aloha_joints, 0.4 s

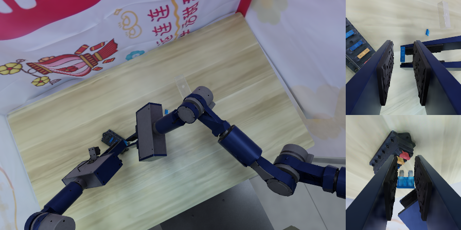R joints -55 123 86 -52 10 76 132, 454 159 87, 6 60 -80, -93 32 17, 16. L joints -102 -105 95 -121 -22 106 -14, 458 193 114, 35 -60 -72, -16 -79 59, 19. Camera 372 51 868, 14 -8 -99, -43 -90 1
[-1.778, -1.841, 1.654, -2.117, -0.380, 1.853, -0.240, 0.22, -0.957, 2.141, 1.493, -0.910, 0.174, 1.333, 2.296, 0.18]

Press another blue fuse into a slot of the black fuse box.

[-1.764, -1.852, 1.675, -2.076, -0.358, 1.802, -0.225, 0.21, -0.957, 2.141, 1.493, -0.910, 0.174, 1.333, 2.296, 0.13]
